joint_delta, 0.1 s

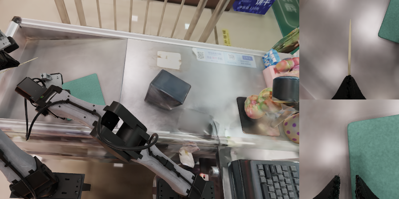R joints 64 151 125 -39 24 41, 323 275 -12, 53 17 -83, 29 -96 -1, 20. L joints 39 125 104 -67 35 86, 392 423 90, 38 -43 -82, -75 -66 0, 1. Camera -3 1 708, 44 -11 -89, 4 -99 14

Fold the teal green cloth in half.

R500480453526487480499 L500500500500500500499
